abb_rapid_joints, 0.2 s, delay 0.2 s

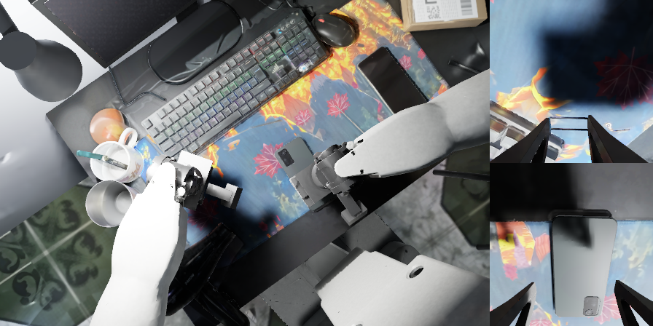R joints -30 -48 75 121 48 11 82, 303 -92 62, -4 1 -100, 14 99 1, 76. L joints 45 42 -77 -98 -32 -7 75, 471 105 50, -6 -7 -100, -47 88 -3, 36. Camera 387 44 904, 5 -5 -100, -67 -74 0
T_ROB_R: MoveAbsJ [-29.9,-48.4,74.5,120.8,48.3,11.5,82.4], vmax, fine, tool0;
T_ROB_R: g_MoveTo 76.4;
T_ROB_L: MoveAbsJ [45.3,42.0,-77.0,-98.1,-32.4,-7.1,75.4], vmax, fine, tool0;
T_ROB_L: g_MoveTo 36.1;

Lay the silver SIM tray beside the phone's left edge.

T_ROB_R: MoveAbsJ [-32.0,-56.8,72.7,121.1,40.6,22.1,80.3], vmax, fine, tool0;
T_ROB_R: g_MoveTo 56.4;
T_ROB_L: MoveAbsJ [42.1,40.2,-76.9,-105.1,-36.2,12.7,78.1], vmax, fine, tool0;
T_ROB_L: g_MoveTo 31.9;
